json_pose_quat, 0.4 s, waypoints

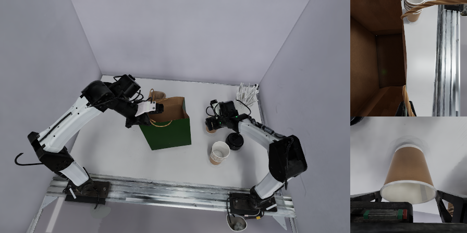R 387 -208 118, 51 26 -82, -44 90 1, 88. L 211 106 341, 4 -57 -82, -99 -10 3, 2. Camera -163 -13 986, 54 2 -84, 8 -100 3
{"right": {"position": [0.387, -0.208, 0.118], "rotation": [0.288, -0.215, 0.930, 0.072], "gripper": 0.088}, "left": {"position": [0.211, 0.106, 0.341], "rotation": [0.209, 0.713, -0.635, 0.211], "gripper": 0.002}}

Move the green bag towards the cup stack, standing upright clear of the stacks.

{"right": {"position": [0.387, -0.208, 0.109], "rotation": [0.289, -0.217, 0.930, 0.072]}, "left": {"position": [0.196, 0.075, 0.300], "rotation": [0.188, 0.665, -0.708, 0.148], "gripper": 0.000}}
